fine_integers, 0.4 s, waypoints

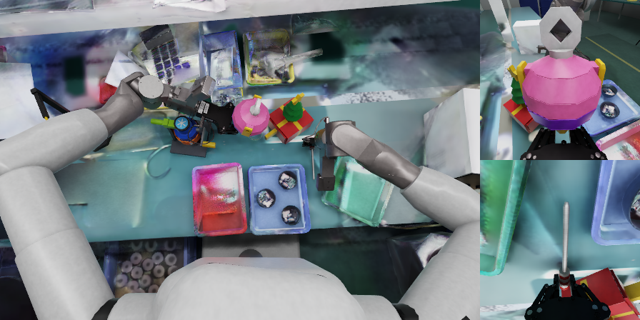R 426 -205 31, 31 0 -95, 0 100 0, 17. L 425 17 177, -24 -90 -36, -97 26 0, 20. Camera 138 3 855, 27 4 -96, 1 -100 -4
42603,-20543,3053,40,28296,58,1671,42509,1659,17722,12405,-16174,8520,1991

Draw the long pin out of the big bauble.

42451,-20504,2213,47,28331,65,0,42518,1685,17714,12424,-16158,8523,0
